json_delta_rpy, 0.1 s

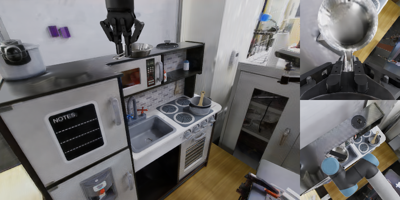R 537 151 429, 8 0 -100, -84 -53 -7, 18. Camera 104 381 514, 71 -52 -48, -61 -79 -5

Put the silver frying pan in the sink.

{"arm": {"position": {"x": 0.0, "y": -4.7, "z": -28.5}, "rotation": {"roll": 0.2, "pitch": -0.8, "yaw": -2.0}, "grip": 0.00}}
